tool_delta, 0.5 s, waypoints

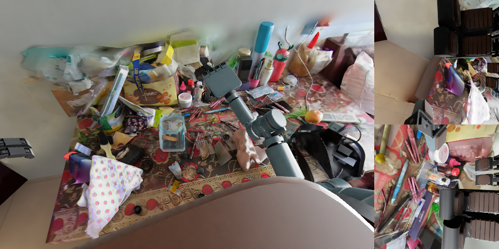R 73 464 605, -9 87 48, 9 49 -87, 72, tips -75 -65 114, -92 -148 119, -69 -162 116, -14 -81 61, 5 -92 54. L -483 414 198, -17 96 20, 48 -10 87, 114, tips -78 57 118, -104 184 107, -79 197 103, -12 82 60, 8 92 53. Base. Head -22 49. Camera 627, 0 76 65, 100 0 0

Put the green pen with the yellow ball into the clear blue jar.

R500558547487499458501t500499500i500500500m500501500r500500501l500500499 L500500500500500499501t500501500m501498501r500500501l500500500 B500500500 E501500
